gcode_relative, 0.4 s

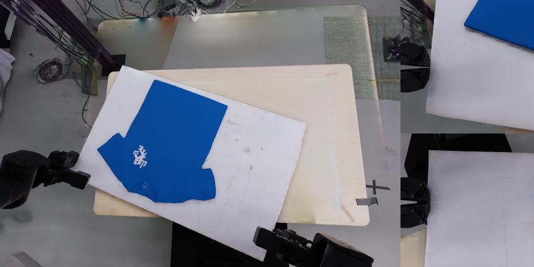R 117 -153 16, 1 20 -98, 93 -35 -6, 0. L 378 603 19, 27 19 -94, -90 40 -18, 0. Camera 297 -3 881, 20 12 -97, 2 -99 -12

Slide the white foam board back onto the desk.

T1 G91 G1 X-19.5 Y-2.6 Z0.7 A2.0 B-0.6 C-3.8 S0.0
T2 G91 G1 X26.6 Y-20.8 Z-0.3 A0.8 B-0.5 C-3.6 S0.4
